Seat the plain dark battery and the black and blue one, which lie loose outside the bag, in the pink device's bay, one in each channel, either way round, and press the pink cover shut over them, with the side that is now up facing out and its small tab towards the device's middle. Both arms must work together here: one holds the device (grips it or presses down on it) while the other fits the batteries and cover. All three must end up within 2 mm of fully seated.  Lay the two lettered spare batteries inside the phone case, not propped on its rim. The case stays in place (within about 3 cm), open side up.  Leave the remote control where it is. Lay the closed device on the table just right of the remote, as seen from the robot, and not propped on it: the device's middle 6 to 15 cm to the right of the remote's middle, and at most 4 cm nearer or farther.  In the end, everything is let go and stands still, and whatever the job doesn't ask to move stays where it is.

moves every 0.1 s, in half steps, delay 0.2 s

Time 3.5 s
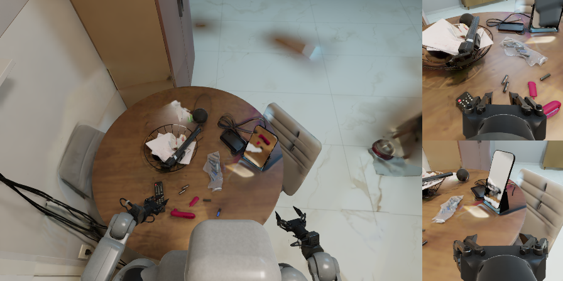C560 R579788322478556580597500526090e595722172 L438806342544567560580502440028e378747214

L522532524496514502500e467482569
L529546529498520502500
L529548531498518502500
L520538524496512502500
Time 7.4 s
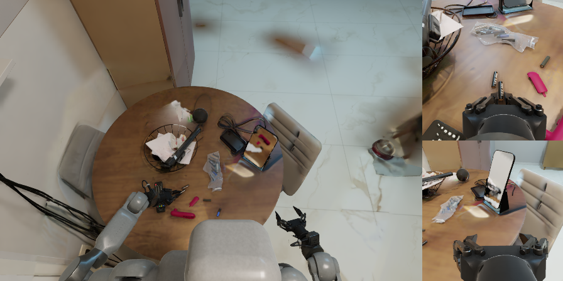C560 R579788322478556580597500526090e595722172 L452831354559569541557500418010e376754245

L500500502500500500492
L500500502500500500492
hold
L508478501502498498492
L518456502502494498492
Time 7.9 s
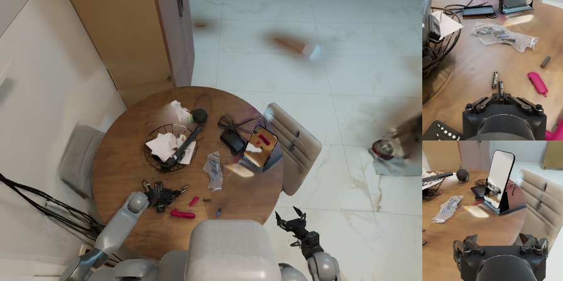C560 R579788322478556580597500526090e595722172 L452831354559569542558500418010e376754245

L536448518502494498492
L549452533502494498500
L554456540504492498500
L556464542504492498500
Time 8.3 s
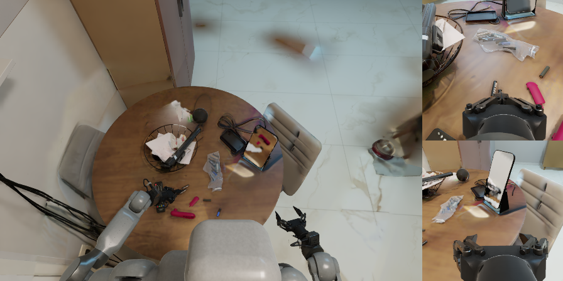C560 R579788322478556580597500526090e595722172 L457823357557569545562500421000e377755246

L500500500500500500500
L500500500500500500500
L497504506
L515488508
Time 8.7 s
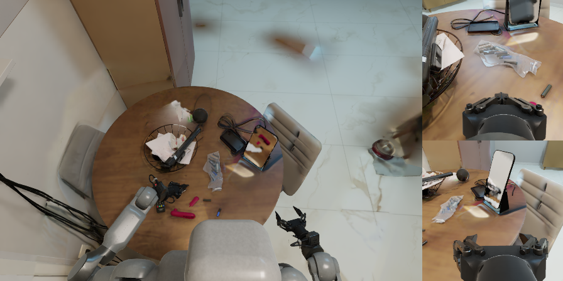C560 R579788322478556580597500526090e595722172 L460822361555569547565500424000e380759249

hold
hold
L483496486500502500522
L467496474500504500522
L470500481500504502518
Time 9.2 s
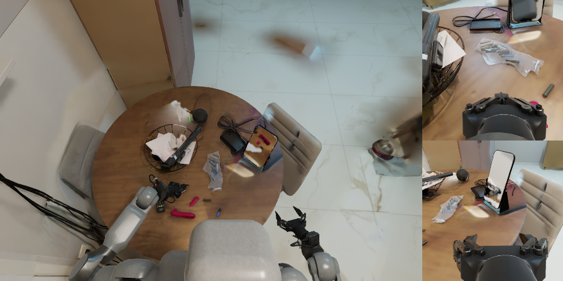C560 R579788322478556580597500526090e595722172 L462820360556568547564500423004e380759248

L481508486500502502507
L485514486500502500500e482476498
L481518486e480474500
L481518488498502502500
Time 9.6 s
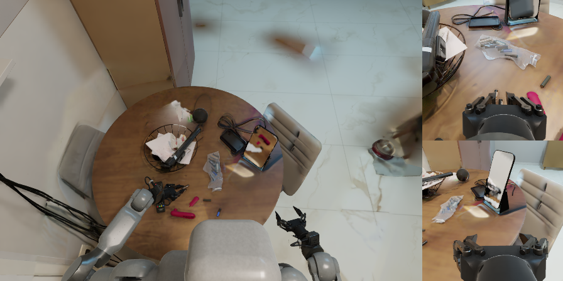C560 R579788322478556580597500526090e595722172 L457821357557568546563500422024e376755246

L487514491
L489512491500502500500
L491512491
L489512493
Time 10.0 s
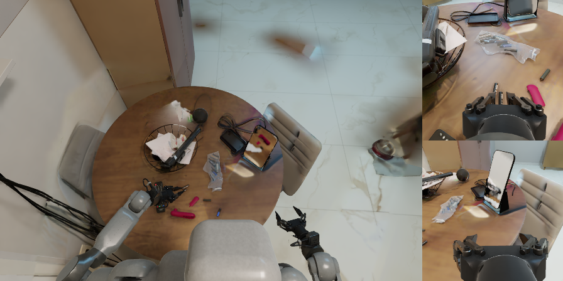C560 R579788322478556580597500526090e595722172 L454824355557569545561500421024e374752246

L489510493498502502500
L489510493e489486505
L494504497e491488505
L496502500
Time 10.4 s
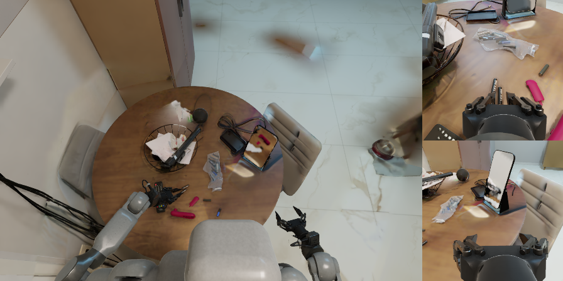C560 R579788322478556580597500526090e595722172 L453826354557569544561500421024e373751245

hold
hold
L496504500500502500500
L494508499500504500500
L492508499
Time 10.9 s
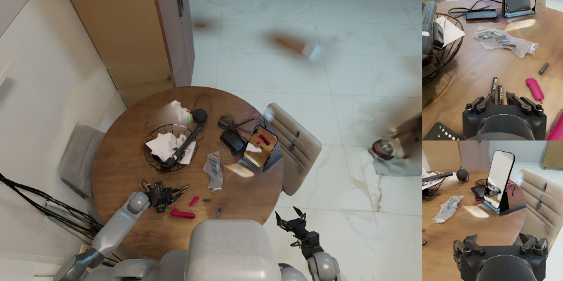C560 R579788322478556580597500526090e595722172 L453826354558569543560500420024e373750246

L494510499
L498512500
L500514500
L502510500
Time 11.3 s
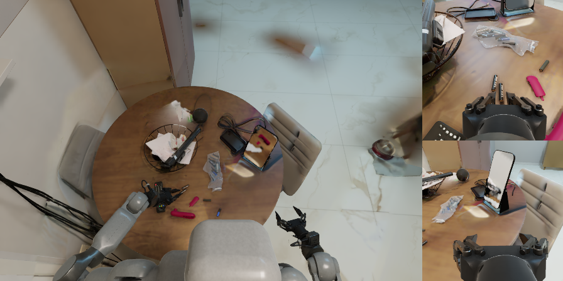C560 R579788322478556580597500526090e595722172 L452828354558569543559500419024e373750246

L500508500
L500508500
L500510500
L502510500
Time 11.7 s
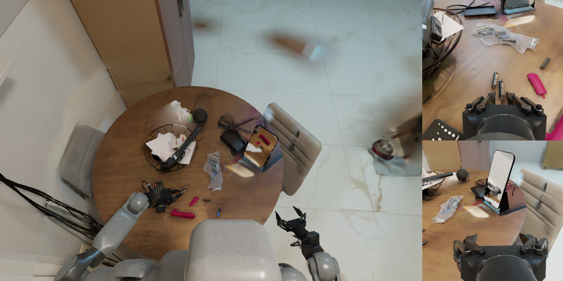C560 R579788322478556580597500526090e595722172 L452830354558569543559500420024e373751246

L502508500
L500500500
L500500500
hold
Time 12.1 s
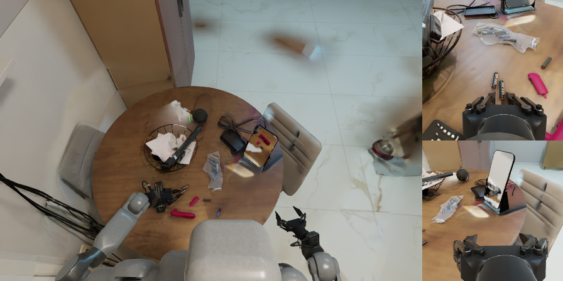C560 R579788322478556580597500526090e595722172 L452831354558569543559500419024e374751247

hold
L502502500500500500476
L502502500500500500476
L502502500500500500486
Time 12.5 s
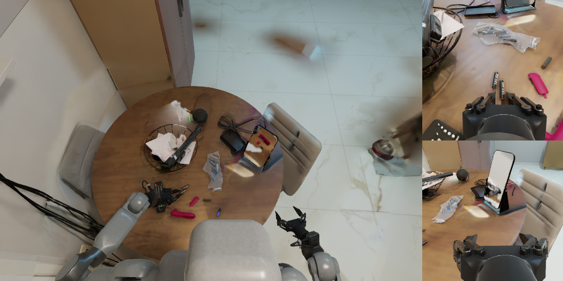C560 R579788322478556580597500526090e595722172 L452831354558569543559500419015e374751247

L500502500500500500492
L500502500500500500492
L500502500500500500492
L508480501502498500492
L518456504502494498492
L536446518502494498492
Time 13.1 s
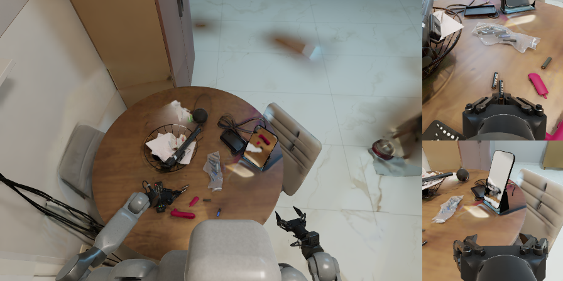C560 R579788322478556580597500526090e595722172 L452830354557570543560501420010e374752247

L549452533504494498492
L558454540504494496492
L558464540502494496492
L557470548504492496492
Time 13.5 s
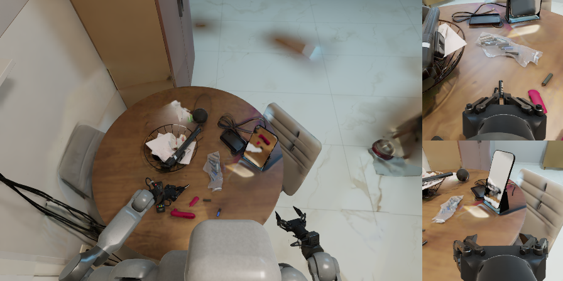C560 R579788322478556580597500526090e595722172 L460822359555569547565501424010e377755250

L557476548504492498492e529524545
L555482546502494498492e527520551
L553484548502494498492
L553486550502492498492
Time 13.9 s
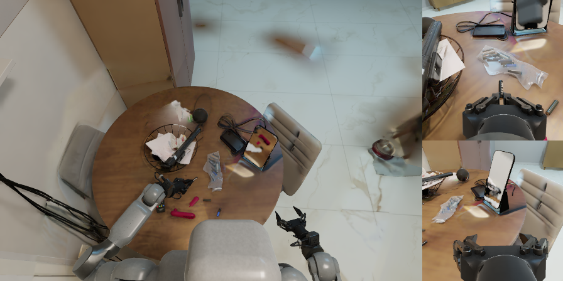C560 R579788322478556580597500526090e595722172 L471817369553567552569501427010e384762258

L553488550502492498492
L553490550502492498492
L551494550502494498492
L551496550502494498492
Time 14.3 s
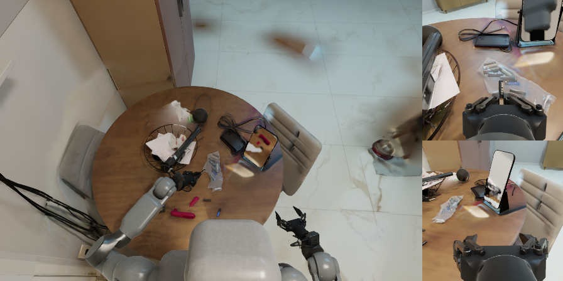C560 R579788322478556580597500526090e595722172 L482815380551566556573501432010e391765269

L549498551502492498492
L551498550502492498492
L551500550502492498492
L551502552502492498492
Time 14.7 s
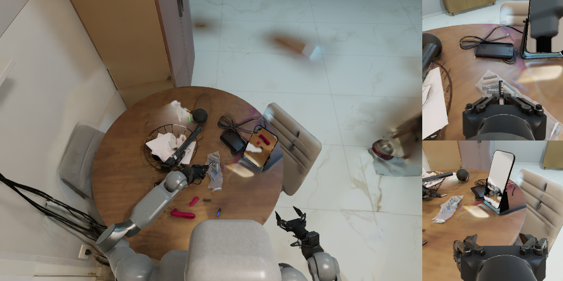C560 R579788322478556580597500526090e595722172 L493814390548564560577501436010e399766280

L549504551502492498492e545496551
L549506551502492498492e540488555
L547506553502494498492
L549506551502494498492
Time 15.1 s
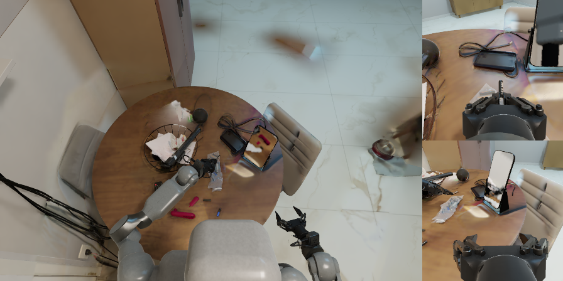C560 R579788322478556580597500526090e595722172 L504815401546562564581502441010e410767289

L544510555502492498492
L547512553502490498492
L543516553502490498492e551480548
L545518551502492498492e549472549
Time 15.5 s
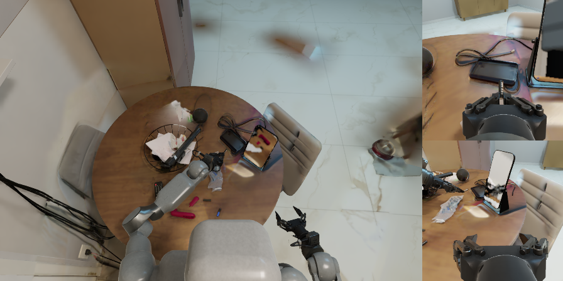C560 R579788322478556580597500526090e595722172 L514816411543560567584501445010e422766298

L534522554502492500492
L534522542502494498492
L521518530
L514522524500496500492e528482523
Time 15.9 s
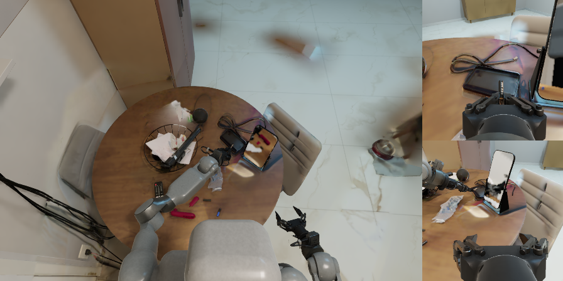C560 R579788322478556580597500526090e595722172 L524820421541558570586500449010e433762306

L510520523500494500492e524480523
L506520517
L507516513502498500492
L505512511
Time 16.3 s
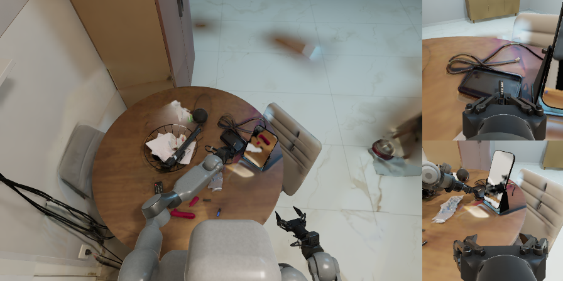C560 R579788322478556580597500526090e595722172 L526824425539558571588501452010e439760308

L505512509500498498492
L505508511
L505506509e507486513
L503504508e504484515
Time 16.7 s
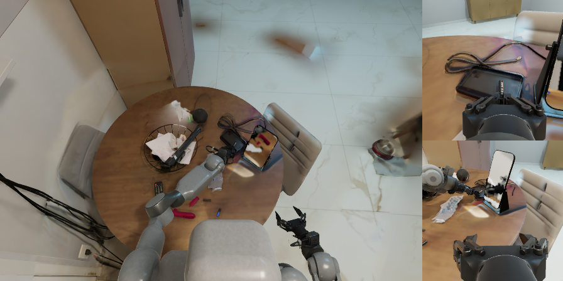C560 R579788322478556580597500526090e595722172 L528827427539557572588500452010e442759310

L501506508502498502492
L502504504
L504500500500498498514
L500500502500500498512
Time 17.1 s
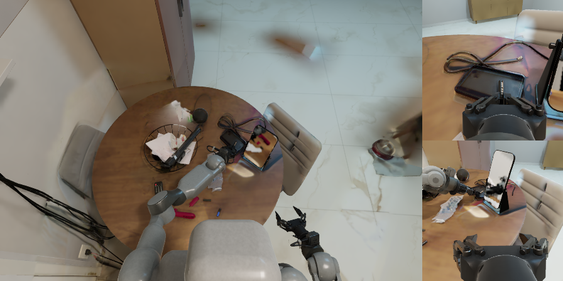C560 R579788322478556580597500526090e595722172 L529828428538557573588501453010e443758311

L500500500500500498509
hold
hold
hold
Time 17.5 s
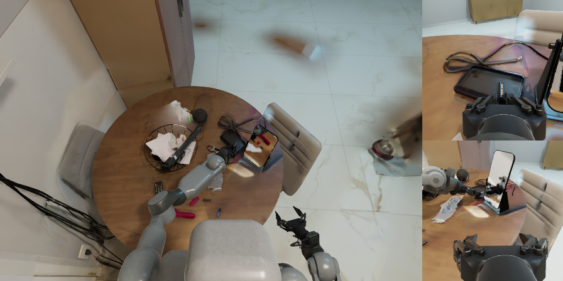C560 R579788322478556580597500526090e595722172 L528828428538557573589500453020e443758311

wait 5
L491480493498494502500
L482460484494488501500
L477452469494486497505
L468458456494486497505
L461470450494486499500e446510482
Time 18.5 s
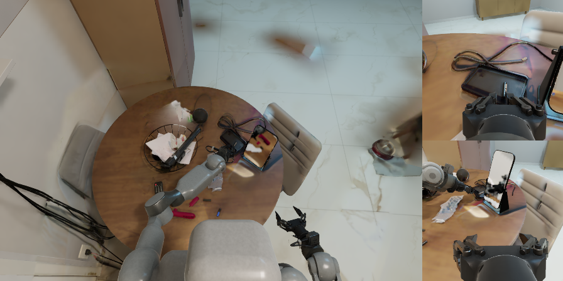C560 R579788322478556580597500526090e595722172 L522822424530560574593499463023e437760308

L463470452496484500509e449504485
L461474452496486502509
L461482448494486499506
L455484449494484499510
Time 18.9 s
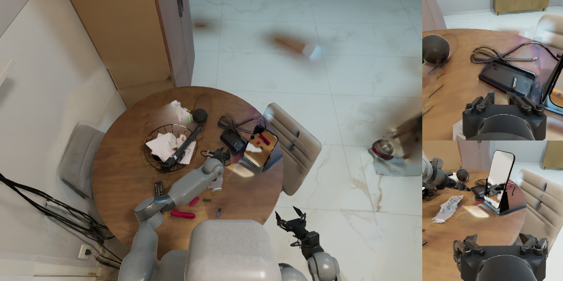C560 R579788322478556580597500526090e595722172 L512817414520564574597498475032e427763304

L457488447496484500509e458502481
L457488449496484498506e455496487
L455490451496486502510
L457492449496484500508
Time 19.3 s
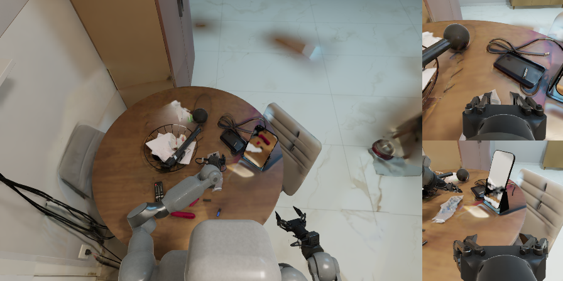C560 R579788322478556580597500526090e595722172 L502816405512566574599497487041e421765298

L455494449496484500506
L453496449498484500510e466502476
L453496451498482500509e466500478
L455500449496484502506
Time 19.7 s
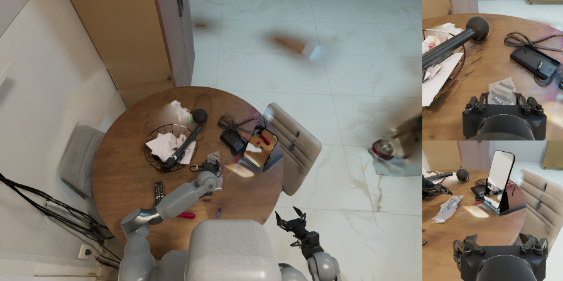C560 R579788322478556580597500526090e595722172 L491814395502568573600497500051e415767293

L455502447498484500500
L451502451498482500500
L453506449498484500500
L455504451498484500500
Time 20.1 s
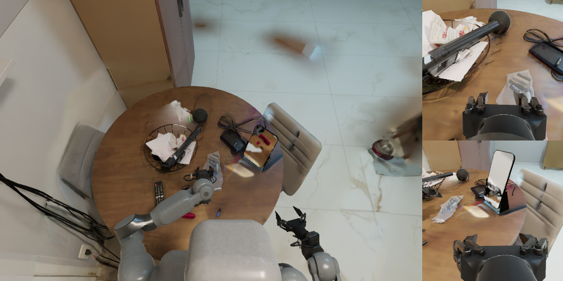C560 R579788322478556580597500526090e595722172 L480815384491570571599498514057e409768287

L449510450498482502500
L453508451500482500500e492522447
L453514451500482500500e494524441
L455520451498482500500
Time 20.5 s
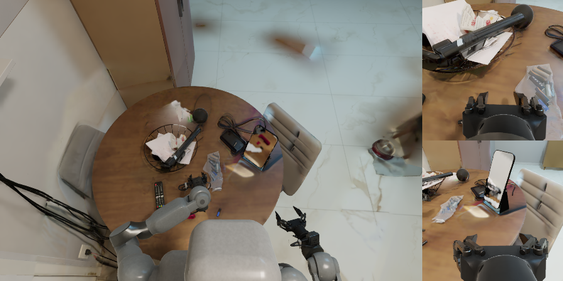C560 R579788322478556580597500526090e595722172 L470816375482570569596499527057e405771279

L458518461500486502500
L471512473500490502500
L480516478500492500500e510518463
L485518486500492500500e518522460
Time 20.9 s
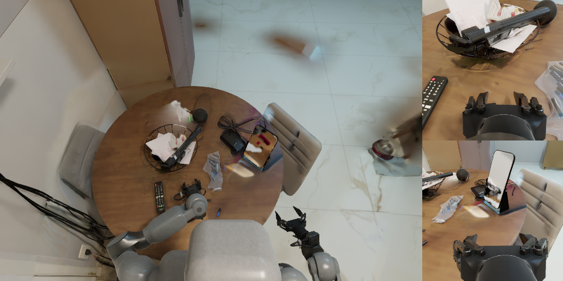C560 R579788322478556580597500526090e595722172 L461820366474571566593500537057e404774270

L492524483498492500500
L489516491500494500500
L491514491500496500500
L490512495500496502500e519516472
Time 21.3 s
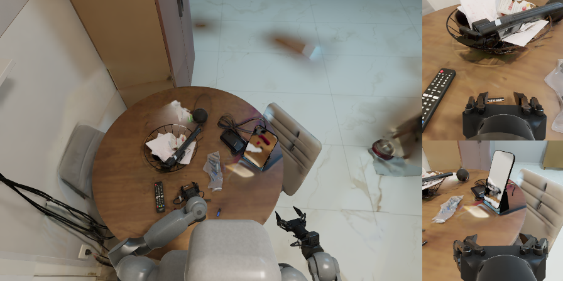C560 R579788322478556580597500526090e595722172 L459824363471571564591499542057e406777264

L492512495e525520469
L497514492498496500500
L493510493
L494510495500496500500
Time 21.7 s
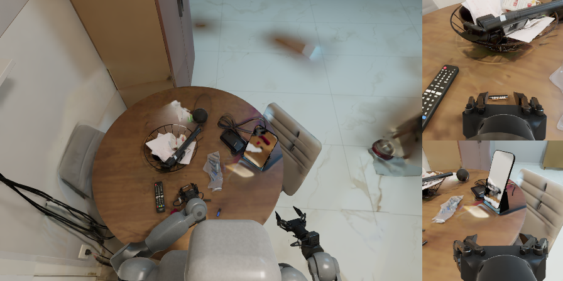C560 R579788322478556580597500526090e595722172 L457825362469571564590500544057e409779260

L496508498e518512480
L498504500e518512482
L502504498
hold
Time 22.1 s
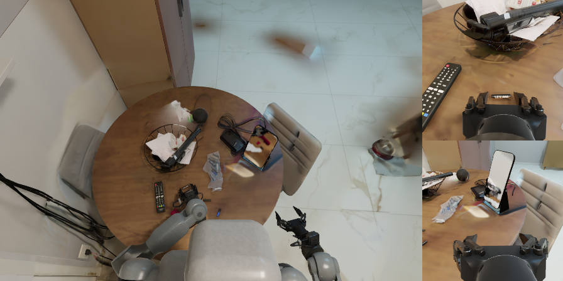C560 R579788322478556580597500526090e595722172 L457827361468571563589500545057e410780258

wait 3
L500504500500496500500
L500508502500494500500
L500512502
L498512502e529514473
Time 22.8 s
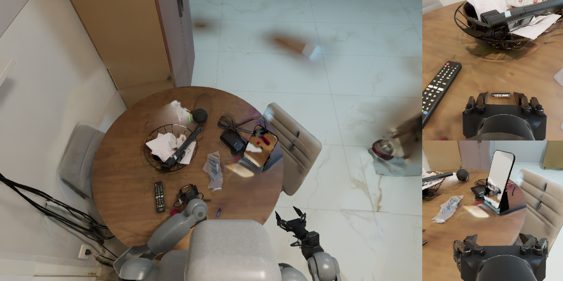C560 R579788322478556580597500526090e595722172 L457828361466571562588500547057e413781256

L500512500e534518465
L501518492
L496512498
L498510500
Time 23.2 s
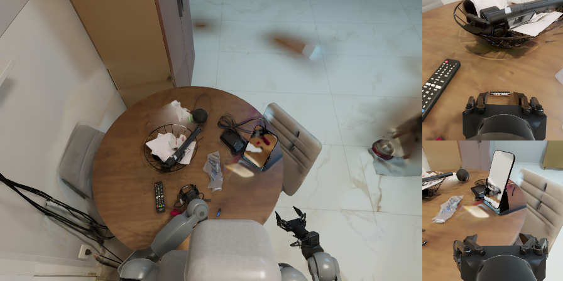C560 R579788322478556580597500526090e595722172 L457830362466570562588500548057e417783253

L498510500e525510476
L500510498e529512471
L501512494
L498514496
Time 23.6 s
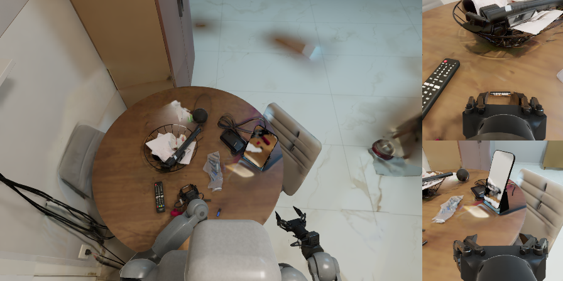C560 R579788322478556580597500526090e595722172 L457831362466570563588500548057e419784251

L500500500500500500500
L500500500
hold
hold
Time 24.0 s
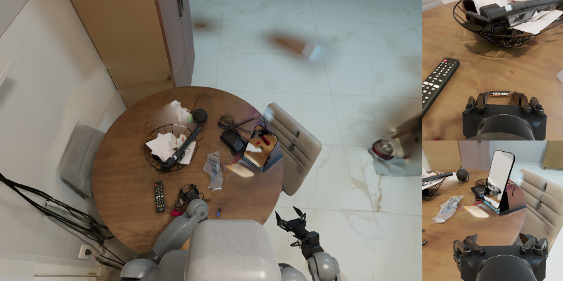C560 R579788322478556580597500526090e595722172 L457831363466570563588500548057e420784250

L500500498500500500476
L500500498500500500476
L502500498500500500483
L502500498500500500490e509504491
L500500498500500500490e509502491
